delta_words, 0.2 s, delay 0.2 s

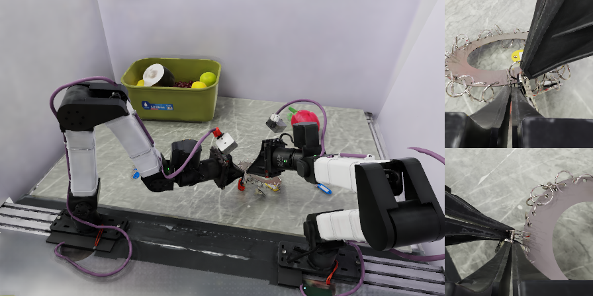R 84 593 649, -74 38 56, 67 37 64, 2. L 52 609 651, 88 15 46, 46 1 -89, 2. Camera 705, 0 62 78, 100 0 0

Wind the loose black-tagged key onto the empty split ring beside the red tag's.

R right 11 down 7 away 6 tipnear 8 cw 3 tipleft 1 close 2 L left 3 down 1 near 8 cw 3 close 2
